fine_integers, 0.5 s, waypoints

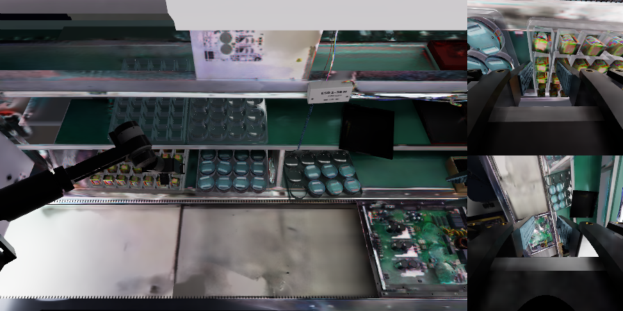R 303 -483 502, 30 1 -95, 93 -21 29, 37. L 573 158 94, 42 2 -91, -3 100 1, 39. Camera 58 -63 1016, 53 0 -85, 0 -100 0
30283,-48328,50219,22852,18450,3636,3710,57290,15842,9417,-317,27064,191,3937

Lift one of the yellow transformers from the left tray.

30275,-48342,50223,22867,18440,3634,3912,57789,15365,8942,-475,27065,224,4170
